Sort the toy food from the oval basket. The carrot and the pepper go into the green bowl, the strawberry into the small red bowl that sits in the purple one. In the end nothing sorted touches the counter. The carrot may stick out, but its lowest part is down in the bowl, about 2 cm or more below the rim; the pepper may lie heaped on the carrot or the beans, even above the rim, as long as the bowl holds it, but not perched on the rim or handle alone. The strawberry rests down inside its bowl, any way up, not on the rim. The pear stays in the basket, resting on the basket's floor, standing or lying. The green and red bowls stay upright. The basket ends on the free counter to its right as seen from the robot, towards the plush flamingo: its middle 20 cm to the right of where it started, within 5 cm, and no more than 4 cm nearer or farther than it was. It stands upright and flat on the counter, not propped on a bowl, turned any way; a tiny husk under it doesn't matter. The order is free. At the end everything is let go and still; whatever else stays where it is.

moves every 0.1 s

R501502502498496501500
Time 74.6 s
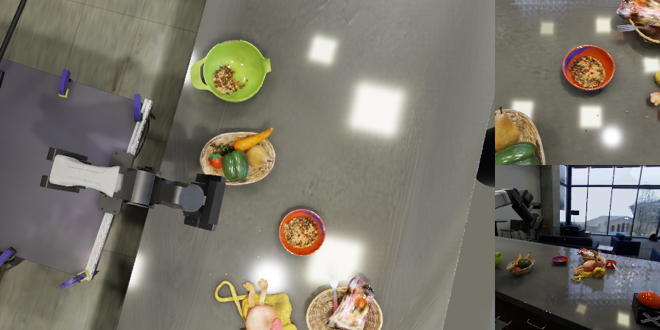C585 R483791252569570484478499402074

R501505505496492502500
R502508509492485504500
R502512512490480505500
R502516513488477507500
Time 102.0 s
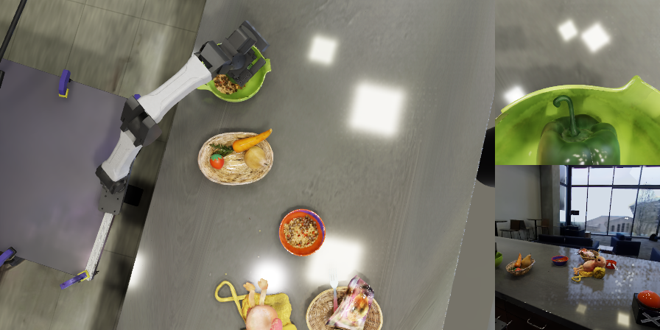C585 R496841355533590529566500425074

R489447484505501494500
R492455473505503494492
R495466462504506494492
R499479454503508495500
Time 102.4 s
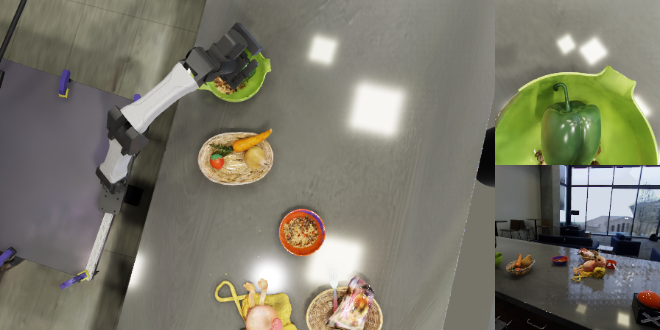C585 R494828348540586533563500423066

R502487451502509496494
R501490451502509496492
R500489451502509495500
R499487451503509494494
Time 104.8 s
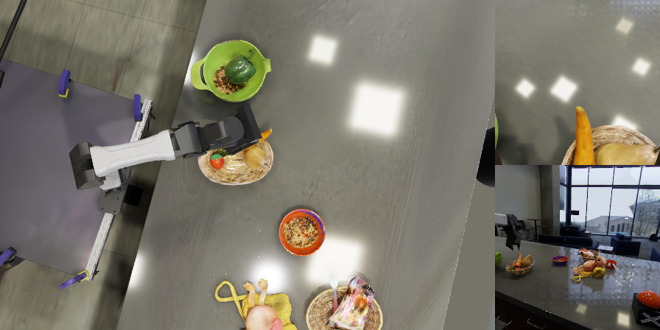C585 R502823301565572524534500406038

R499517496499500504500
R499516496499500504500
R499516496499500503500
R499514496499500503500
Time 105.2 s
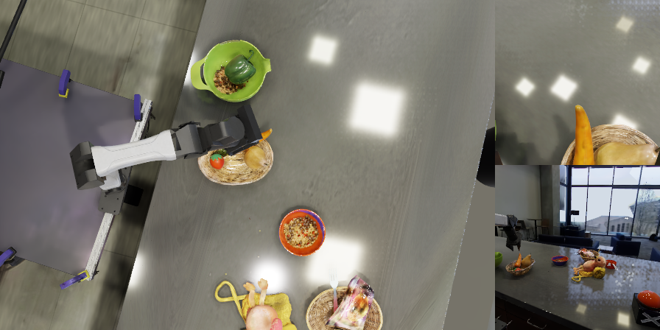C585 R502824300564573523534500406038

R498512497
R499508498
R499504499
hold
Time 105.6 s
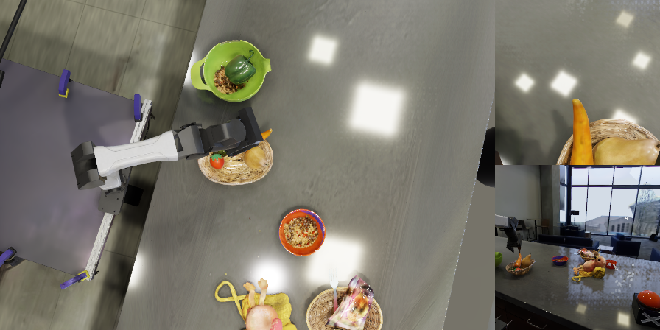C585 R502827300563574523533501406038

hold
hold
hold
R508507502500499500500
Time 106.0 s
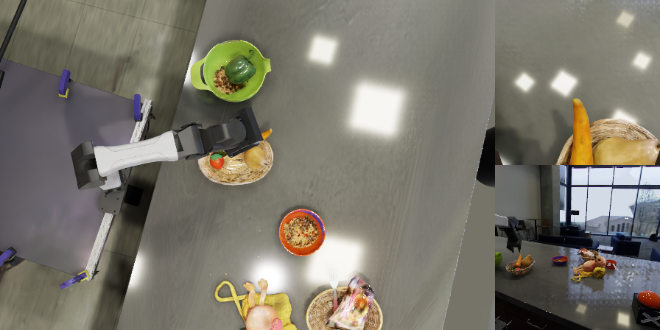C585 R502827300563574523534500406038

R515514504500498500500
R520521505500497501500
R522522506500497501500
R523518506500497500500
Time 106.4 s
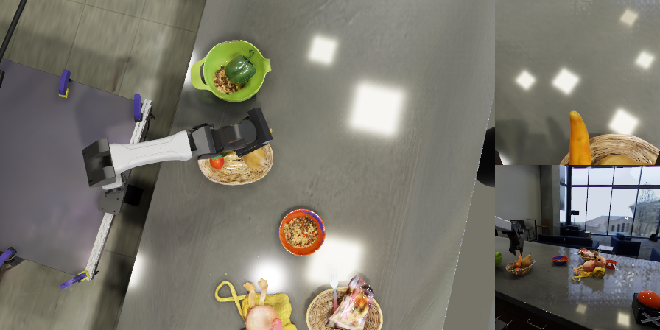C585 R508836301561576524536501407038

R524513507500497499500
R523507507501497497500
R524501508501498495500
R523497508501499495500
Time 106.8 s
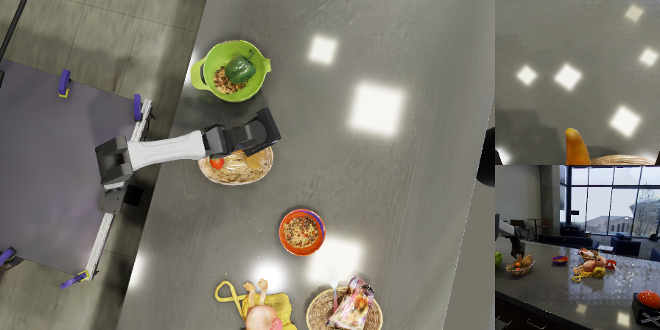C585 R513844303559577526538501408038

R522498509501500496500
R518494507501500496500
R513490506501500496500
R510486506501500496500
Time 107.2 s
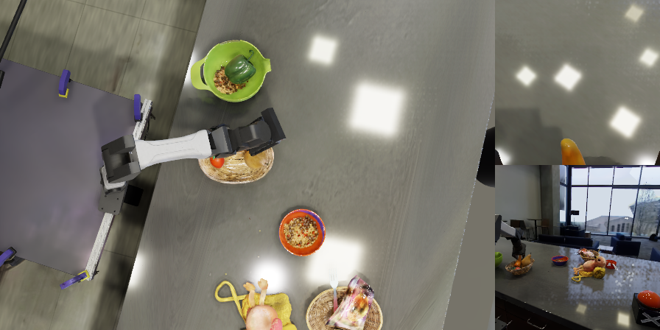C585 R515847303559577526538501408038

R510486506501500496500
R510486505501500496500
R509486505501500496500
R507489505501500497462
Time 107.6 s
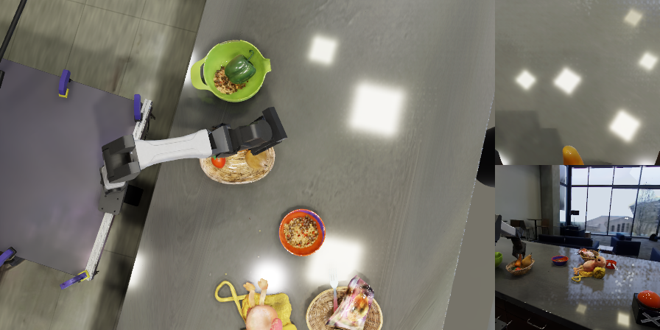C585 R517844304561575526538501408030

R504493504501500498462
R502497502500500499478
R500499501500500500485
R500499500500500500485
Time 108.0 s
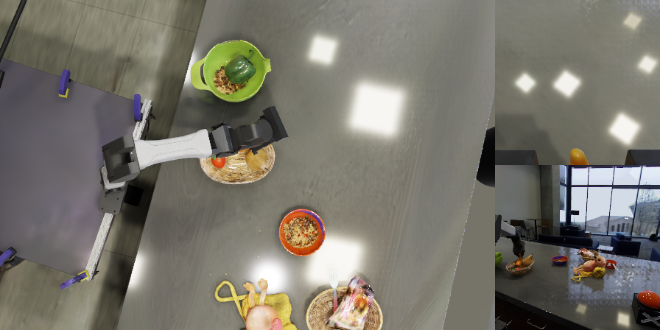C585 R518843304562574526539501408016

R500499500500500500485
R500490501501500498490
R500481501501500496490
R498472502501500495490
R495463504502500494490
R488447510502500495490
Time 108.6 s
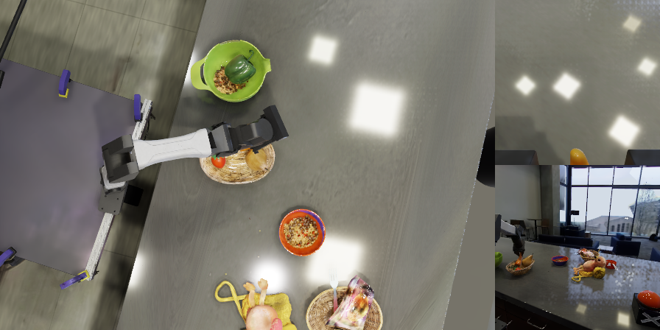C585 R518840304562574526539501408016

R482433516502500495490
R484427519502500493490
R486430517502501492490
R489453507502502494490
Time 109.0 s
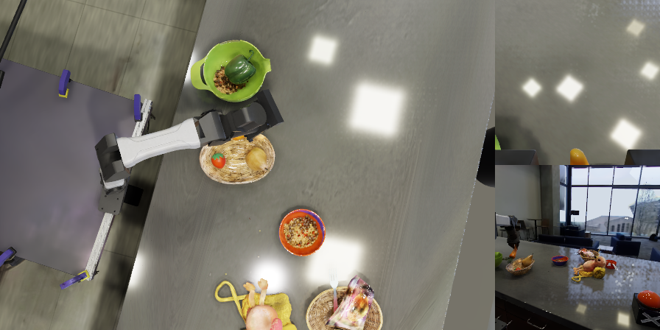C585 R515825310562573528541501409016

R492473500501503496490
R492486496500503498490
R493488496
R493488497
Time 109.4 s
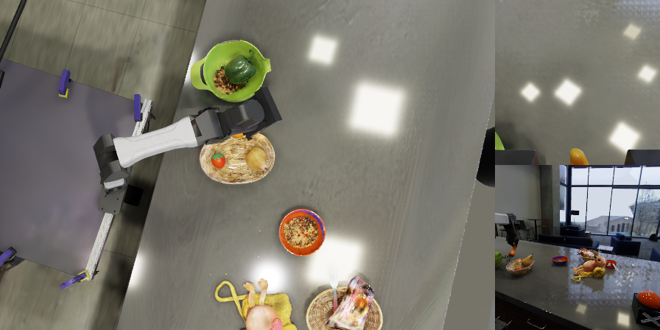C585 R515821311564571528540500408016

R493488498
R493487499
R495489500
R496495500
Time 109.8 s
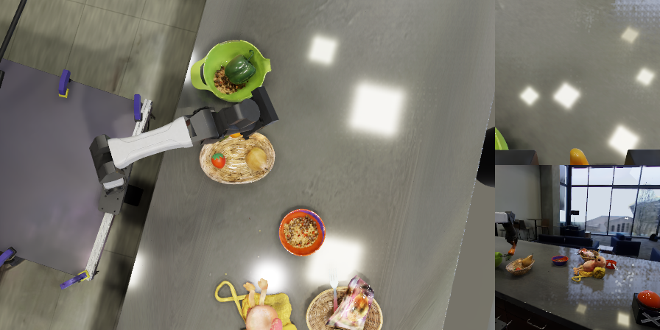C585 R513817311566570527538500408016

R498501500
R499505499
R500506500
R500505500
R500505500
R500505500
R500505500
R500505500
R500505500
R500505500
R500505500
R500505500
R500505500
R500504500
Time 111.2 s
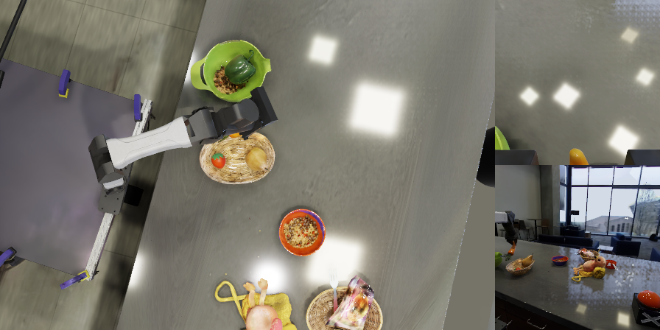C585 R513817311566570527538500408015

R500503500
R500502500
R501502500
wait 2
R500500503501504500490
R500500506502508499490
R499498510503515498490
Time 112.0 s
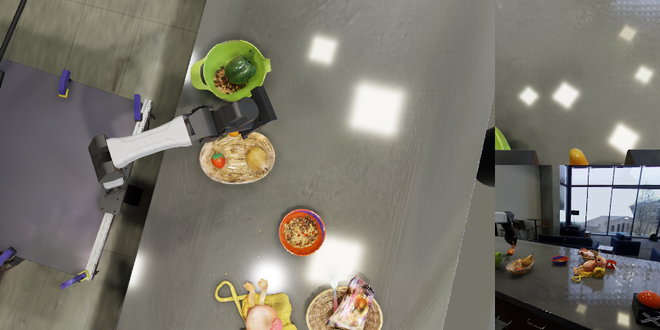C585 R512818311566570526536500407015

R498496512504521497490
R499492510505526496490
R500489508506528495490
R501488506507530494490
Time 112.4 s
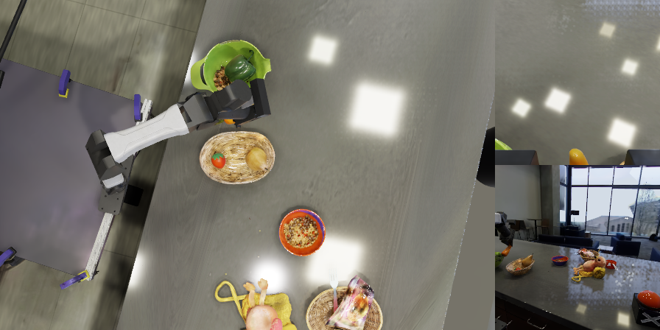C585 R510819317571569513516502401015

R502487506507530494490
R502487506507531494490
R503486507507531494490
R506482509507531492490
